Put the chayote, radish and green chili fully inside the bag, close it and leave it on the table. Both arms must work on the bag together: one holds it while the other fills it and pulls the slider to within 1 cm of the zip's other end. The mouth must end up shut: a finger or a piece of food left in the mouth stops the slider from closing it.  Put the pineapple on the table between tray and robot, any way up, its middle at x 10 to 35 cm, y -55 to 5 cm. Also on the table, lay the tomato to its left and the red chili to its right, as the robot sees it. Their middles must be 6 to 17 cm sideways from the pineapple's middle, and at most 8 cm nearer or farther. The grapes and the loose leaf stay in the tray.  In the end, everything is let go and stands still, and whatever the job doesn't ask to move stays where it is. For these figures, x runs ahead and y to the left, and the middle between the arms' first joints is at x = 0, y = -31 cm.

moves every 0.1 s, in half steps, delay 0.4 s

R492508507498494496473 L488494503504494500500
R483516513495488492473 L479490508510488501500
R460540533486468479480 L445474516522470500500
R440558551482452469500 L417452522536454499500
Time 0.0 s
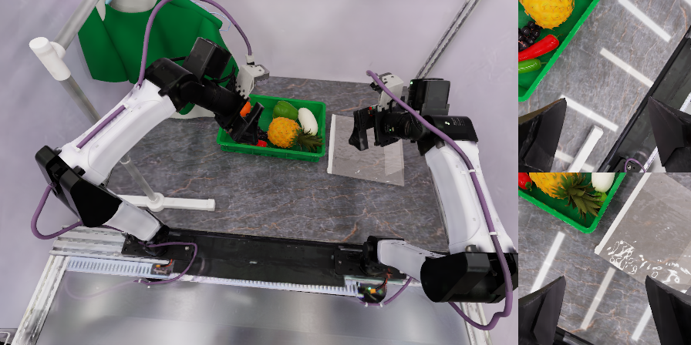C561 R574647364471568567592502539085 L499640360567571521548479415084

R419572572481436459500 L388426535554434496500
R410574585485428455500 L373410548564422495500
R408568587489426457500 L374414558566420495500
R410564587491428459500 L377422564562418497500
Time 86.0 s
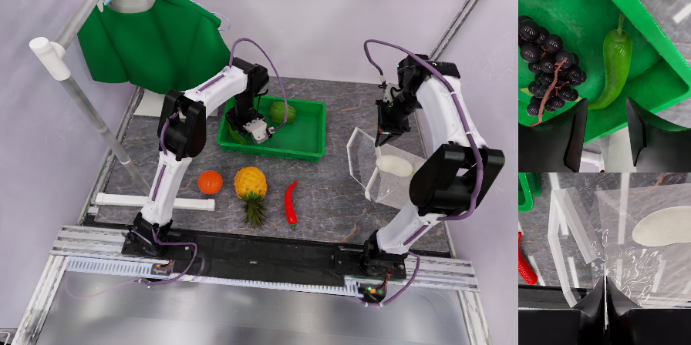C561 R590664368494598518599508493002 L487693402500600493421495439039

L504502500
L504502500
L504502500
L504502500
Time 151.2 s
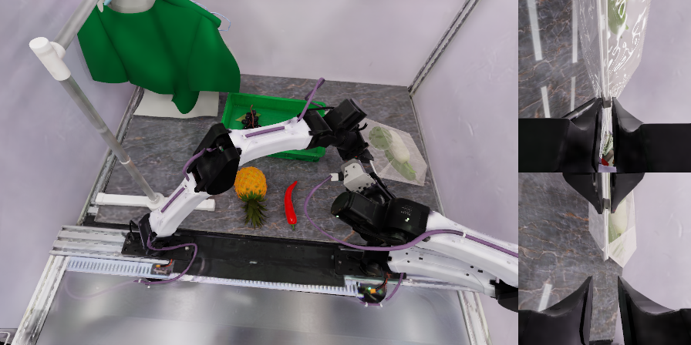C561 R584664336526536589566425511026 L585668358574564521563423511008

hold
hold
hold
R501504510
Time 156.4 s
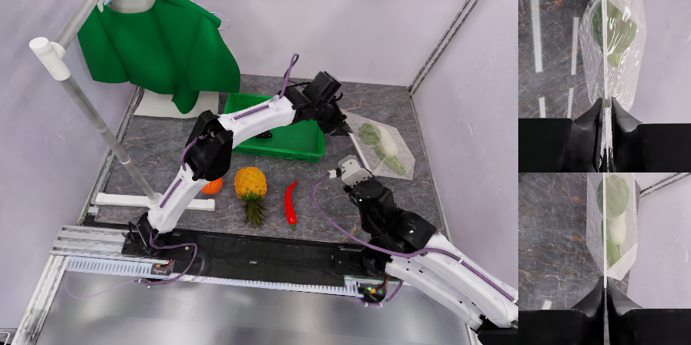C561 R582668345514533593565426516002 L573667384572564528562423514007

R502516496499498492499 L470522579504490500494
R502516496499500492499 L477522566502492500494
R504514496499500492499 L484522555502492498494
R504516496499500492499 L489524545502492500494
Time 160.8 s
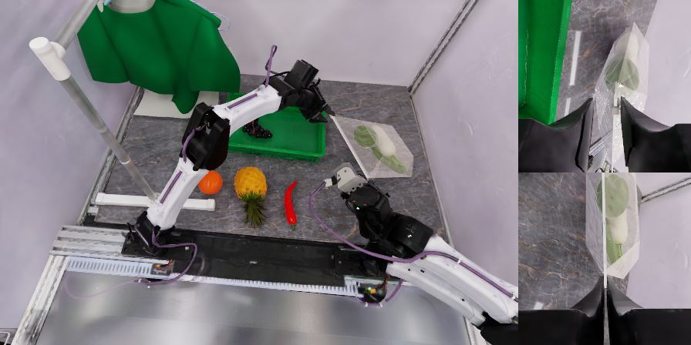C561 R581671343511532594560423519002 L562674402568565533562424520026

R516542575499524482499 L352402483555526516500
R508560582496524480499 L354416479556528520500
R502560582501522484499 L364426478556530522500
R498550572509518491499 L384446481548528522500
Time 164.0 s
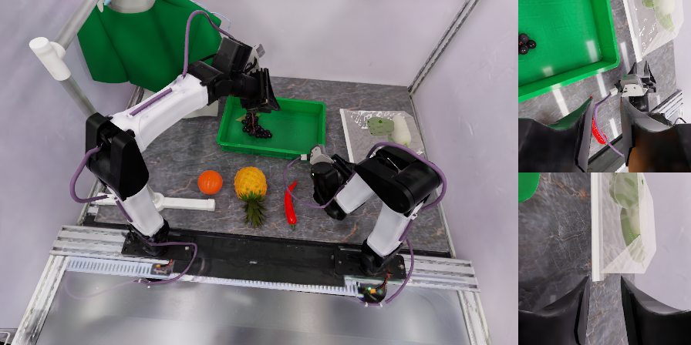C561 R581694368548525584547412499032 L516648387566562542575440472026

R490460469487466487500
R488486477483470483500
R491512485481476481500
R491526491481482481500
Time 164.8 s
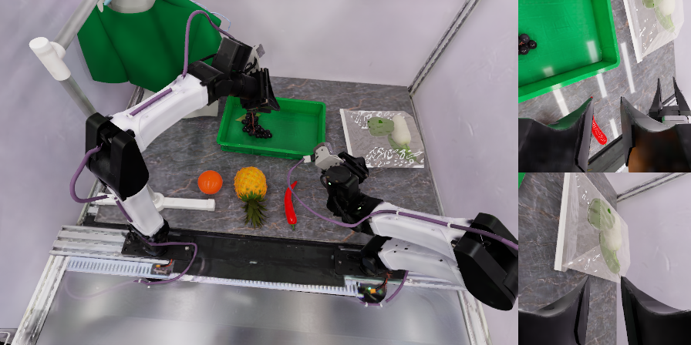C561 R576672360531520593551414501032 L516648387565562543575440472026

R492510499496490496500
R494506498498494498500
R496502500
hold
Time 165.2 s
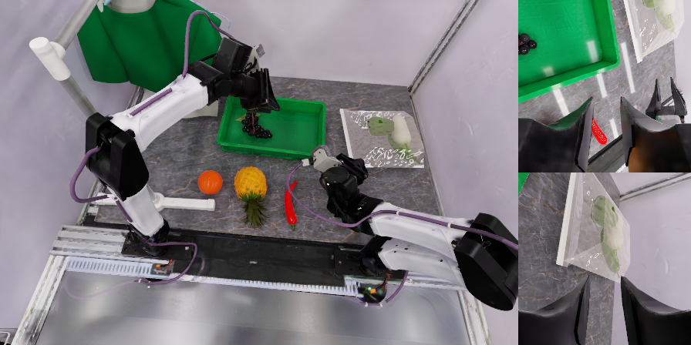C561 R576674360529523593548412507032 L516648387565562543575440472026

hold
hold
hold
hold
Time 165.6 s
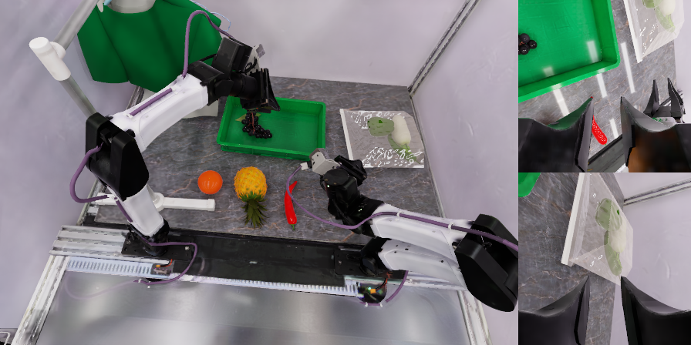C561 R575675359526524593546412510032 L516648387565562543575440472026

hold
hold
hold
hold
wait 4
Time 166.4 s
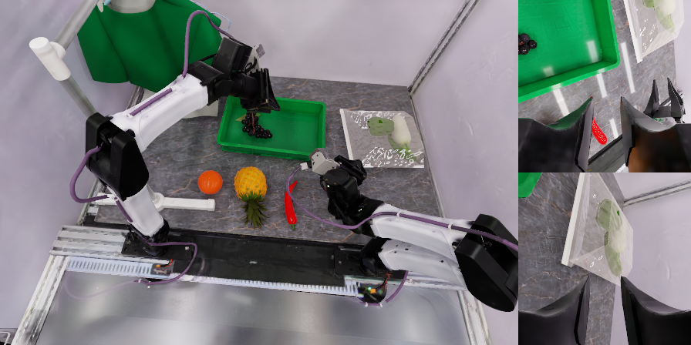C561 R575675359526524594546412510032 L516648387565562543575440472026

hold
hold
hold
hold
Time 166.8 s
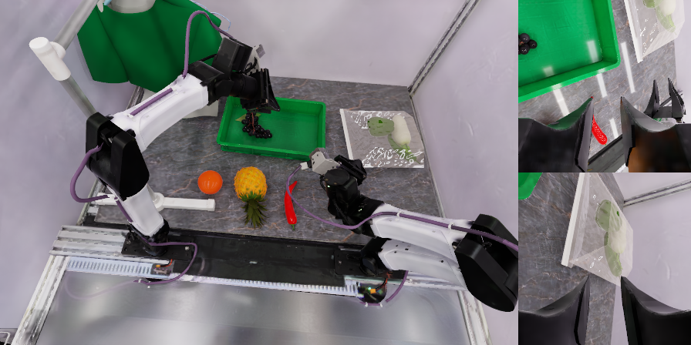C561 R575675359526524594547412510032 L516648387565563543575441472026

done
